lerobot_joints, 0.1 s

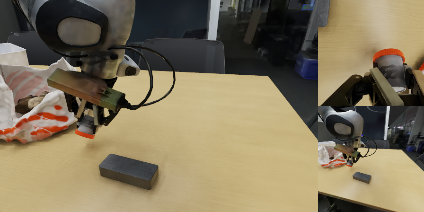R joints -22 2 29 -142 29 137 -42, 437 120 58, -12 34 -93, -43 83 35, 41. Camera 172 -317 352, 71 54 -45, 60 -80 -2
{"j1.pos": -22.2, "j2.pos": 1.9, "j3.pos": 29.4, "j4.pos": -141.8, "j5.pos": 28.5, "j6.pos": 136.5, "j7.pos": -42.0, "grip.pos": 46}

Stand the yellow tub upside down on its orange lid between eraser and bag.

{"j1.pos": -20.7, "j2.pos": -6.8, "j3.pos": 30.1, "j4.pos": -151.2, "j5.pos": 44.0, "j6.pos": 143.8, "j7.pos": -64.0, "grip.pos": 1}
